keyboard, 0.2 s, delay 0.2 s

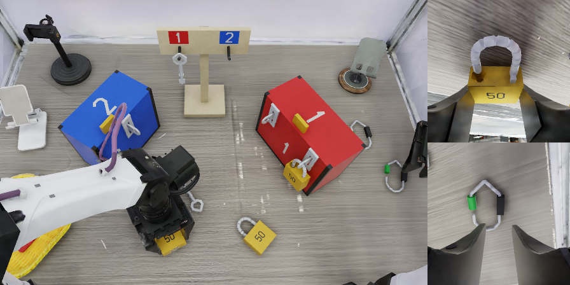R 480 663 301, 7 97 24, 95 1 -31, 32. L -79 698 145, 3 100 -9, 87 2 48, 54. Camera 720, 2 88 48, 100 -2 0

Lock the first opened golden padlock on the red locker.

L> d6 r4 w10 i4 e6 j2 x41
